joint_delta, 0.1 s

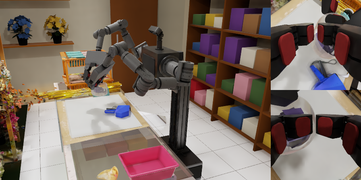R joints -116 -84 -67 83 3 50 -36, 616 -73 198, 32 39 -86, 76 -65 -1, 2. L joints -8 81 -28 -66 -97 78 -8, 614 -1 223, 18 -68 -71, -84 -49 25, 18. Torso joints 572. Base. Head 0 50. Camera 913 1746 832, -32 -88 -34, -94 34 0

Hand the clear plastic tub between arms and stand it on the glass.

R501503500501497499498498 L503500502496501497495485 B500500500 E500499
